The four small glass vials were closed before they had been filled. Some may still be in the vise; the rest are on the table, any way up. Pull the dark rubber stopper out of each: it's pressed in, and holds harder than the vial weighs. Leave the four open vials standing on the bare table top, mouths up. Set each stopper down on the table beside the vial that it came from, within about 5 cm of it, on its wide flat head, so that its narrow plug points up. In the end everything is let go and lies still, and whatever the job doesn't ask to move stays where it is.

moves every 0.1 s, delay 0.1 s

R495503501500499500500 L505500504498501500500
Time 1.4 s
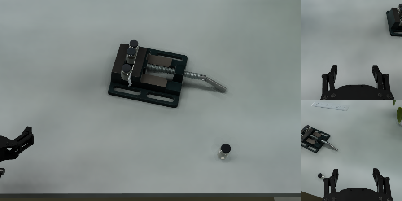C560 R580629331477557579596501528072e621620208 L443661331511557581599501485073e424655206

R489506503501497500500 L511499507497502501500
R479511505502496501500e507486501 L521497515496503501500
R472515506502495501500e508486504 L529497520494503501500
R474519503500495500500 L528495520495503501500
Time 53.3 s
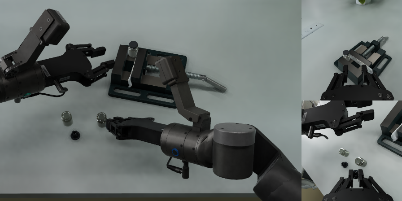C560 R486673340432558545573546550011e589634254 L486662372577536554556503417029e406608268

R496506500505498481500 L504497517495491505500
R496508500505498481500 L503498513495492505500
R496509499505497482500 L503498511495492505500
R497505499503498489500 L502497507497495503500
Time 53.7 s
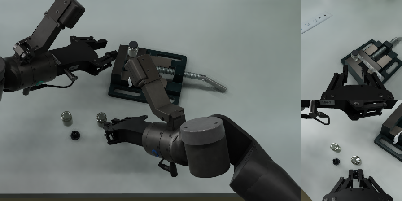C560 R484676340448570549581521555011e585632259 L486663378566546559567501425029e408606270

R499505500503499491500 L503496505498497501500
R501507501503499489500 L500498506498497501500
R499508499503499488500 L501498506499497502500
R500505500502499492500 L499497505499497502500
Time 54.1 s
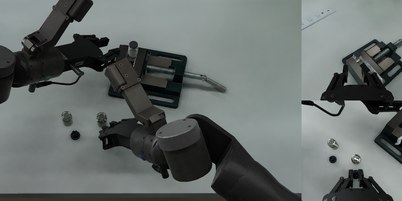C560 R485679340458575551582507557011e581631262 L487663379563549560569500428029e409605271

R499505500501499494500 L499497504
R501506501501500494500 L500497504500498501500
R500505500501500496500 L499497503
R501503500 L500497502
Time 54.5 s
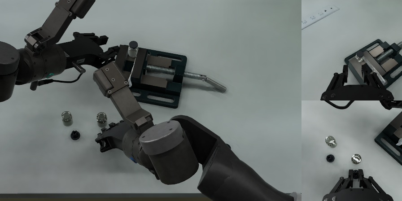C560 R484681340463577552582500558011e578631263 L487663380561551561571500430029e410604272

R501502500500500500519 L500497502
R501501500500500500519 L499497502
R501501500500500500514 L499497502
L499498502
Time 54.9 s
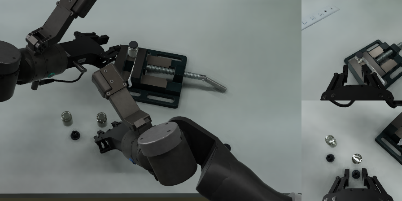C560 R484681340463577552582500558028e578631263 L487663380561551561571500430029e410604272

hold
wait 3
R501497499502501501500 L501500500499498500500
R502493497504503501500 L502500500498497501500
R504487493507506503500 L506499498496494502500
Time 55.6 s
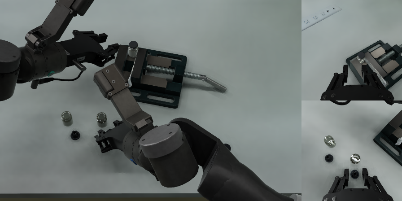C560 R485680340464575555583498556029e579632262 L487663380559552562573500432029e410604272

R504481490509507505500 L508499499494490503500
R507486488510507505500 L512498497494490504500
R508490487510507505500 L512498497494491504500
R516497481510508505509 L511498498494491503500
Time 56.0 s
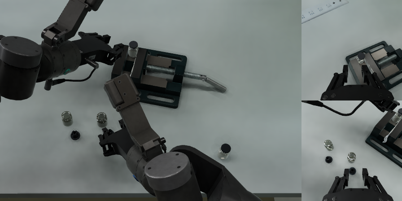C560 R488674338466565568588497547029e583636256 L489663380547559565582498442029e412603273

R521499477510508505509 L510499499494490503500
R524503474509507504506 L510500499494490504500
R521501476508506504500 L510499499495491504500
R513502483505504503500 L507499500497494502500
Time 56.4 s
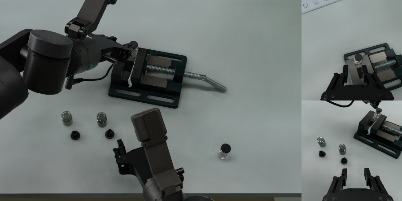C560 R497673330470551580593497536037e591639245 L492663380535567565589498455029e418603276

R510501486504504503500 L505500500497496502500
R511500488505504502500 L502501500497495502500
R511502488504503502500 L504500501498495502500
R509501490503503502500 L503501500498496501500
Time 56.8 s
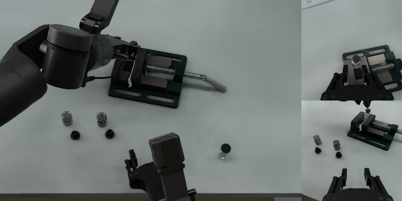C560 R503673325473543586595499530037e596640239 L494663380527571565593499462029e423603278

R507500492503502501500 L502501499498497501500
R504500494
R504501495501501501500 L501501500498498501500
R504500495501502501500e501503491 L501501500498496502500
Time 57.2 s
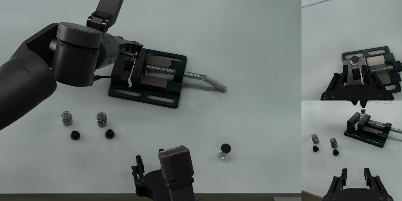C560 R505673323475540588596499528037e598640235 L495663380525573564594499465029e426603278

R505501494501502501500 L503500500498496502500e511505501
R505499495502502501500 L503501499498497501500
R504499497 L501503499
R501500497 L500503499
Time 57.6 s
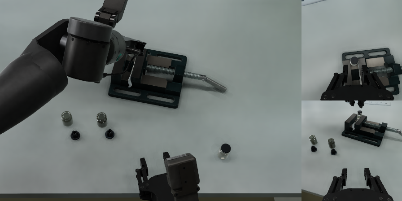C560 R507673322476538589597499526037e599641233 L496662381521574564595500469029e428604279

L499503499
L499503498
L499503498
L500502499
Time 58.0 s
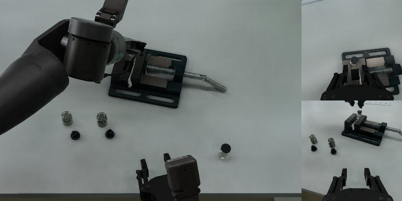C560 R507673321476538589597499526037e599641233 L496663381521574564595500470029e429604279

hold
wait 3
L501504502
L502507505
L504512509
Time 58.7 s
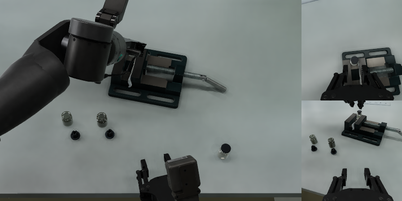C560 R507673321476538590597499526037e599641233 L496664381520575563595500470029e431605279

L505515512
L504515511
L503512509
L501508506
